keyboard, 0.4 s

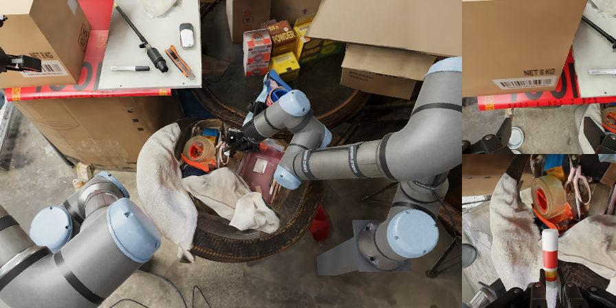R -18 1027 465, -61 78 -10, 78 58 -25, 17. L -544 699 550, 1 88 48, 100 1 -2, 88. Camera 1137, -1 92 40, 100 1 0

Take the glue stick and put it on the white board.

R> a1 r80 w1 i8 q5 j10 x17
